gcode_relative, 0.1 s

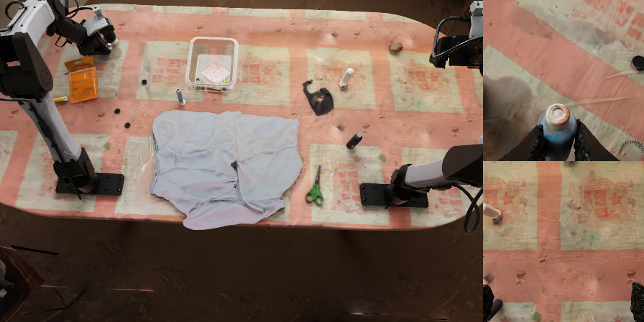R 275 -514 306, 47 -1 -88, -1 -100 1, 94. L 434 465 99, 21 -41 -89, -86 -50 3, 21. Camera -266 -6 962, 35 1 -94, 4 -100 0

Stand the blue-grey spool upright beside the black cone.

T2 G91 G1 X-1.1 Y5.3 Z0.9 A-2.6 B-1.7 C2.5 S16.6
